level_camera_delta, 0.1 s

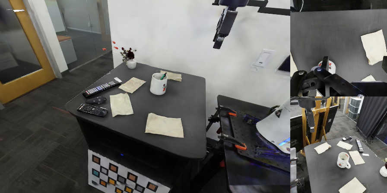R 263 117 460, 2 100 0, -39 1 -92, 88. Camera 452, 4 63 78, 100 -6 0

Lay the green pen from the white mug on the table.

R456523539500483495496
